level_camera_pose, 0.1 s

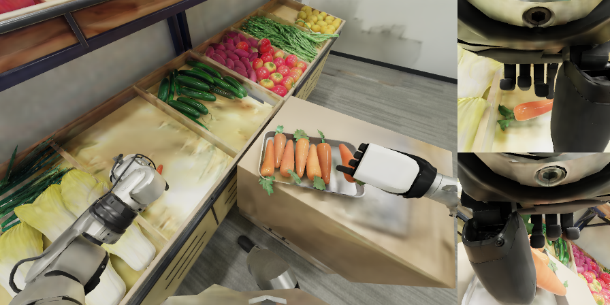R 313 415 227, -7 86 50, -95 -20 22, 30, tips -28 85 182, -24 130 191, -32 92 126, -46 99 117, -68 102 119. L -244 481 242, 37 86 36, 79 -8 -60, 71, tips -66 -66 182, -69 -152 190, -57 -90 120, -70 -97 107, -91 -102 104. Camera 830, -3 81 58, 100 4 0
R578604307493586550405480522030t500500500i500500500m500500500r500500500l500500500 L439620311537586536579492440071t500500500i500500500m500500500r500500500l500500500

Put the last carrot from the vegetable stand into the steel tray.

R581601308495585553405480524000 L428624312514590541582513444078t500499500
